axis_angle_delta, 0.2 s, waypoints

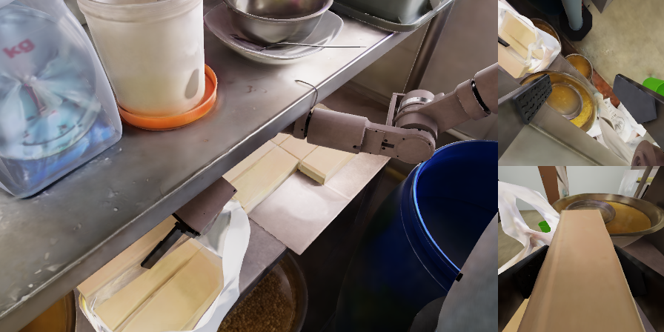R 492 166 214, 4 91 -42, 100 -4 0, 75. L 302 436 431, -4 -6 -100, -70 71 -1, 82. Camera 126 277 775, 46 -49 -74, -73 -68 0

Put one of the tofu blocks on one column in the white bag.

right position: 0.0 0.0 -2.7; rotation: -1.00 0.01 0.01 4.2; gripper: 7.2
left position: 0.0 0.0 0.0
